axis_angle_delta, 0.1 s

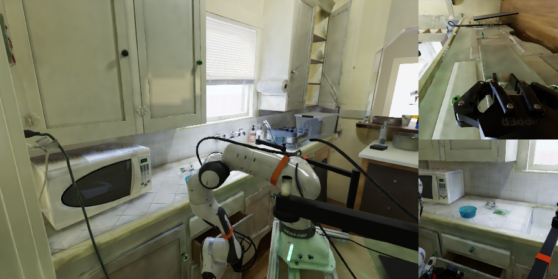R 301 -195 -265, -4 -99 -16, 7 16 -98, 32. Camera 48 813 581, 36 -90 -24, -93 -37 0

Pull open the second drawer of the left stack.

position: -6.6 2.8 0.2; rotation: 0.04 0.28 -0.96 1.6; gripper: 0.0
